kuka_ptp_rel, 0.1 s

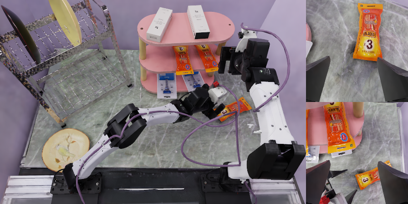R joints -4 79 80 -33 -3 -2, 402 -321 297, 85 0 -53, 1 -100 0, 87. L joints -60 144 113 10 2 1, 338 -295 89, 44 -83 -36, -89 -46 -1, 86. Camera -176 11 958, 52 -2 -85, -2 -100 1

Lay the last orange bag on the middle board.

R: GRIP(87.1)
L: PTP_REL {A1 -0.19, A2 1.53, A3 2.49, A4 -0.81, A5 0.27, A6 0.03}
L: GRIP(87.4)
